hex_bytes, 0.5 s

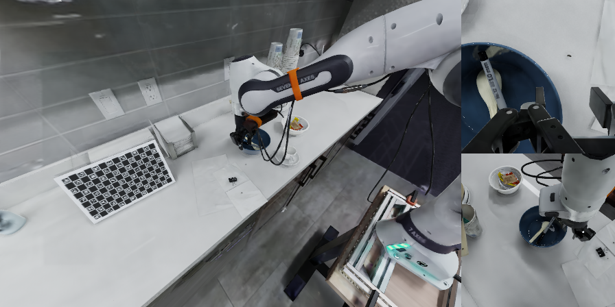R 72 503 510, 10 99 -9, -77 2 -63, 48. Camera 601, 1 74 67, 100 -1 0

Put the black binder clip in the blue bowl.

997AEC8567C571EA5274D
